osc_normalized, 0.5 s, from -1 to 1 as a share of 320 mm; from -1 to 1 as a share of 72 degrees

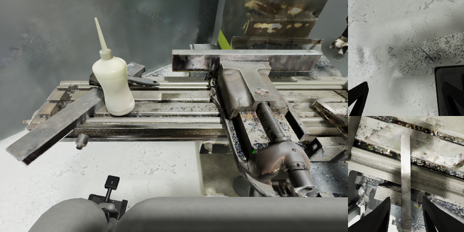R 356 -395 72, 41 15 -90, 31 -95 -2, 38. L 279 308 -360, 47 16 -87, -9 -97 -23, 89. Base. Camera 63 61 362, 69 0 -72, 0 -100 1

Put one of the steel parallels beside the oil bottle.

[0.050, 0.003, -0.134, -0.009, -0.001, 0.003, 0.16, 0.000, 0.000, 0.000, 0.000, 0.000, 0.000, -0.99, 0.000, 0.000, 0.000]
